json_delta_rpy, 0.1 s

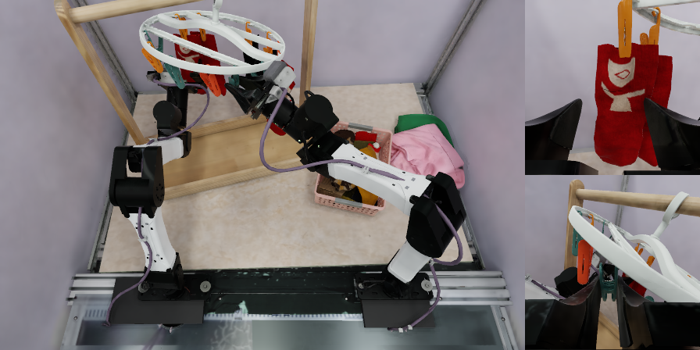R 351 101 449, 49 77 41, 79 -59 17, 20. L 570 272 313, 88 -7 47, -8 -100 1, 87. Camera -158 16 955, 48 4 -88, 0 -100 -4

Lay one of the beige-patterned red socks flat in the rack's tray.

{"right": {"grip": 0.00}, "left": {"position": {"x": -0.1, "y": 0.5, "z": 0.6}}}
